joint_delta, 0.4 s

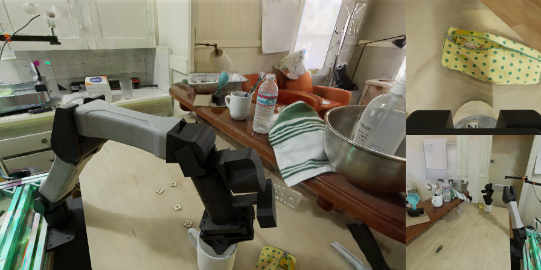R joints -50 128 124 -61 -1 -3, 314 -378 71, 27 -31 -91, -73 -68 1, 15. Camera 125 -590 488, 48 74 -47, 85 -53 3

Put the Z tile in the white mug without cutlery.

R493473455534495495493
